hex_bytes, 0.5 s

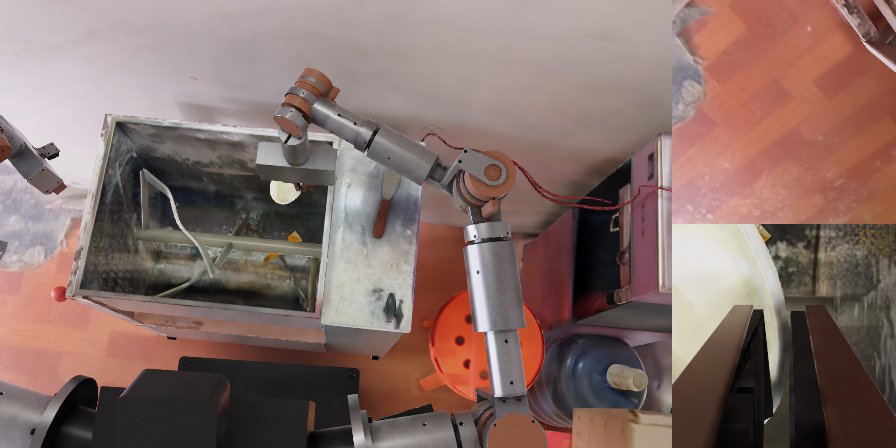R -70 1197 439, 1 100 0, 100 -1 -10, 5. L -603 1235 472, 0 100 0, 68 0 -73, 72. Camera 1265, 0 96 28, 100 0 0

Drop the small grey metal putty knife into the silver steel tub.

800800800800800800491800800800800800800006
